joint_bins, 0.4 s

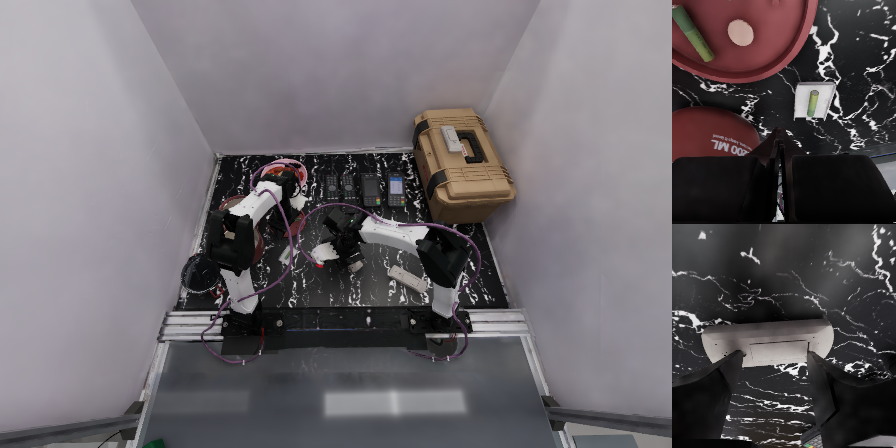R joints 53 107 76 -46 -9 -68, 235 -7 41, 1 24 -97, 85 51 14, 63. L joints -17 108 83 -68 -1 15, 291 227 71, -3 2 -100, -52 -85 0, 0. Camera -179 32 952, 50 0 -86, -1 -100 0

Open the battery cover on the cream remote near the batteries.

130 121 120 135 131 129 172 128 128 128 128 128 128 0
